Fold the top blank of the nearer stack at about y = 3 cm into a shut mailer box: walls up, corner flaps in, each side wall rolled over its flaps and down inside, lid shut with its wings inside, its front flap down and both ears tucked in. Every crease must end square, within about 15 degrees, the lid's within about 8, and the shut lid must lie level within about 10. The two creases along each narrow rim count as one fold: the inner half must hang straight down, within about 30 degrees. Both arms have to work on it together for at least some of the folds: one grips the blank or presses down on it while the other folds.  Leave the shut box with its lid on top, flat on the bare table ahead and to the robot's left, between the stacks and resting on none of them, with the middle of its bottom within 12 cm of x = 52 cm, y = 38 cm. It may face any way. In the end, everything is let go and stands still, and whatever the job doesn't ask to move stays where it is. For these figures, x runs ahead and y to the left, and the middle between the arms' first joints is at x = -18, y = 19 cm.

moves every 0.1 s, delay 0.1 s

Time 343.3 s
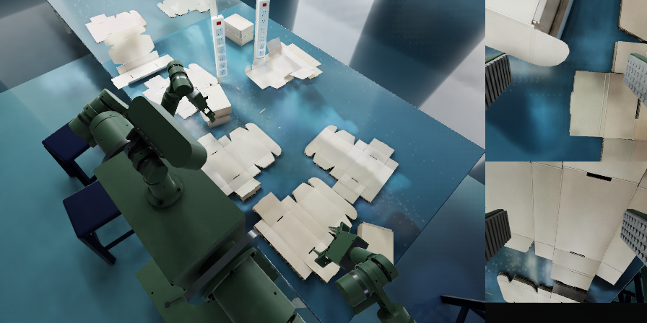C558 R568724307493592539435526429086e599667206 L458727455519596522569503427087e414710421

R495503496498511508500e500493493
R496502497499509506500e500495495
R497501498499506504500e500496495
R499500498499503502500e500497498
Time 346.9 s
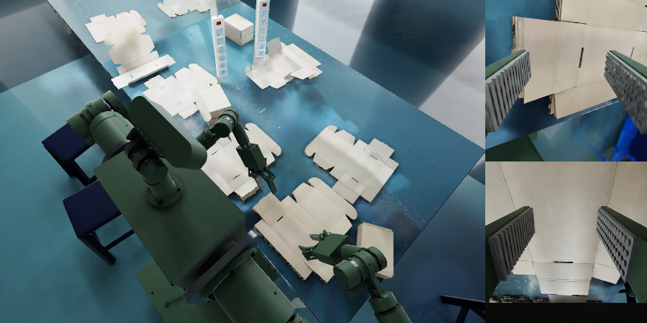C558 R558745310476591533424503435052e597674209 L525734357541580456561440449059e435712377

R492521505 L481518462499494505481
R496515502 L481518462499493505490e477511487
R499507500 L480518463499493506481e478509488
L480518464500494506490
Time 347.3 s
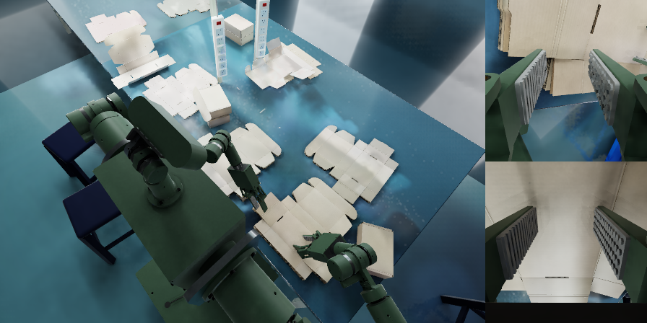C558 R555753312473591530425500434048e595678213 L517742341539583460571445456034e425717369

Re497505499 L489510479499497503494
Re497505499 L497503495
hold
hold
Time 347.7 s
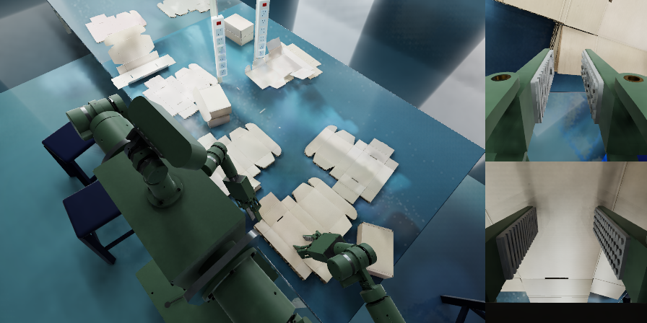C558 R555753312473591530425500434048e595679212 L512745334538584461575447459024e421718365

hold
hold
hold
hold
